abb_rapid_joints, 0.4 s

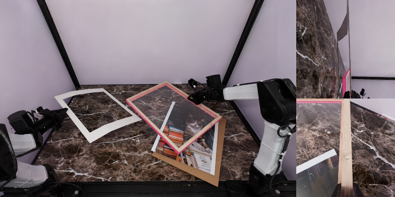R joints 16 110 69 -1 -21 -17, 484 -240 91, 61 48 -63, 61 -79 -2, 14. L joints 32 70 15 42 54 -75, 318 436 159, 91 -38 -14, 10 -12 99, 1. Camera -177 16 671, 75 1 -66, 0 -100 -1
T_ROB_R: MoveAbsJ [15.5,110.4,68.5,-0.9,-20.8,-16.6], vmax, fine, tool0;
T_ROB_R: g_MoveTo 14.1;
T_ROB_L: MoveAbsJ [32.4,70.4,15.3,42.2,54.2,-75.2], vmax, fine, tool0;
T_ROB_L: g_MoveTo 1.0;

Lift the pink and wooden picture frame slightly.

T_ROB_R: MoveAbsJ [15.5,110.8,68.8,4.3,-21.8,-15.6], vmax, fine, tool0;
T_ROB_R: g_MoveTo 0.0;
T_ROB_L: MoveAbsJ [31.9,80.7,11.3,44.1,51.1,-63.6], vmax, fine, tool0;
T_ROB_L: g_MoveTo 0.0;
